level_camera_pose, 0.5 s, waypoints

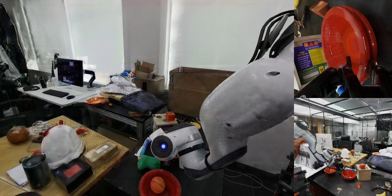R 126 526 607, 24 66 71, -21 75 -63, 29. Camera 604, 0 35 94, 100 -1 0
R531631402524566571479575437029

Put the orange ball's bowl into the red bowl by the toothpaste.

R528623390525567570478574437030
